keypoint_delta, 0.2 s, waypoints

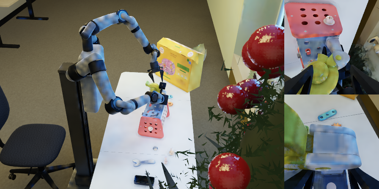R 136 1161 1638, 21 60 78, 96 3 -28, 48. L 109 1070 1728, 23 84 -50, 95 -29 -6, 55. Camera 1342, 0 56 83, 100 0 0

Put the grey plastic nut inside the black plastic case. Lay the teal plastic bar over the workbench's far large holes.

R501495495495499500504499498 L495492513510499507500499494
